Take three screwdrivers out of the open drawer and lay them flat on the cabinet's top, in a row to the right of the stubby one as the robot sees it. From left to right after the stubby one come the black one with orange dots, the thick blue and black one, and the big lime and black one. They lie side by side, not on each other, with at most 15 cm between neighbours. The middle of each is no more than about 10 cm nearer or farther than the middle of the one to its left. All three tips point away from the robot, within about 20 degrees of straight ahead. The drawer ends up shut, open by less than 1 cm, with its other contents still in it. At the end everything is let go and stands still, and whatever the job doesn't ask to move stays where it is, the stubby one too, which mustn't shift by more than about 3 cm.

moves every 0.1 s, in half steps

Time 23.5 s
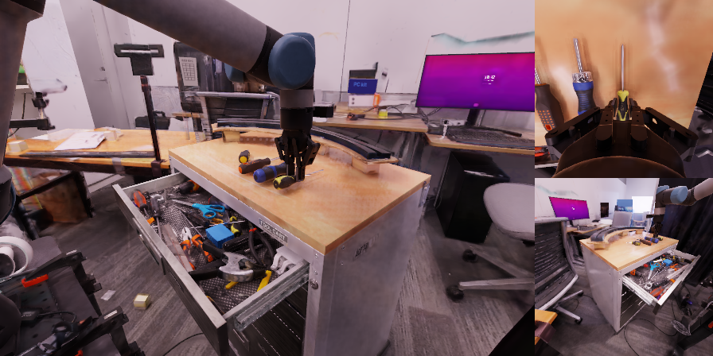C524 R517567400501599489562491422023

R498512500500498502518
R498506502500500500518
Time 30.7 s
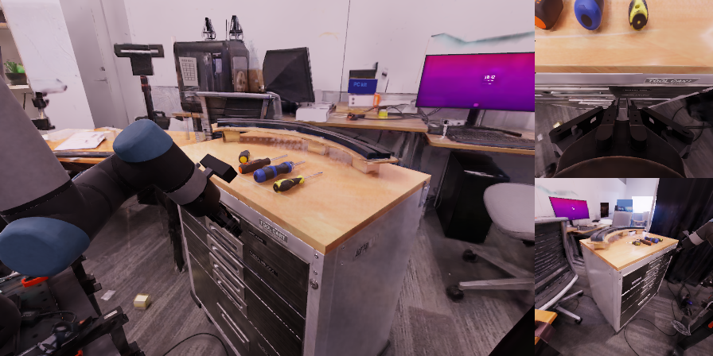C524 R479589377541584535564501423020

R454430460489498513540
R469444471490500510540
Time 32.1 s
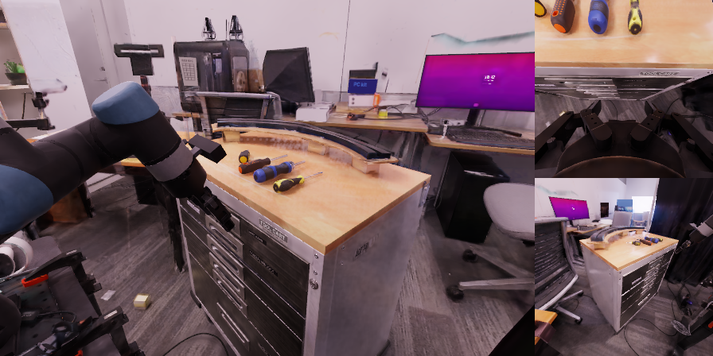C524 R474580371536588530564500423085

hold
hold
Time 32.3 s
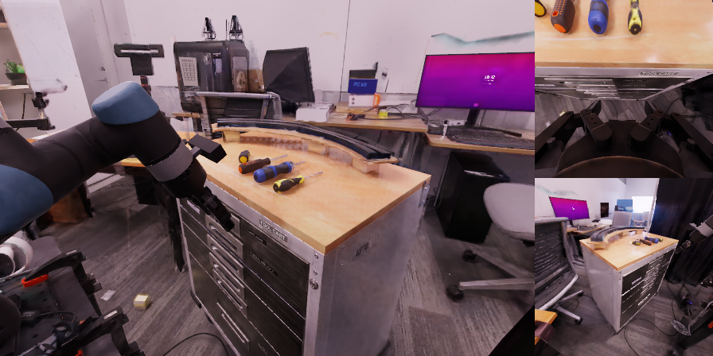C524 R474580371536588530564500423085

hold
hold
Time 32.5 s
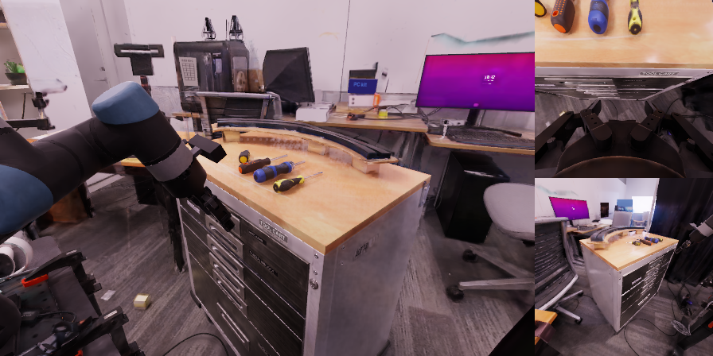C524 R474580371536588530564500423085

hold
hold
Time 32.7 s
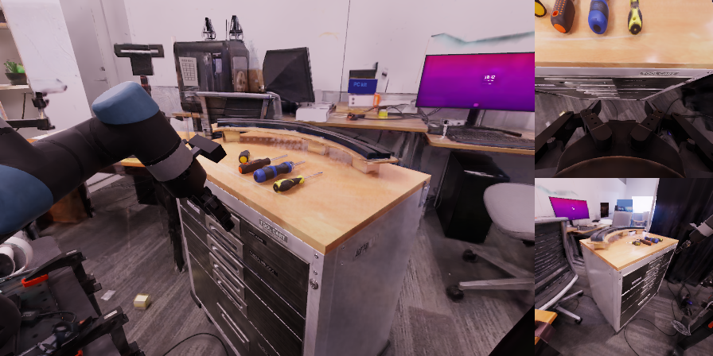C524 R474580371536588530564500423085

done
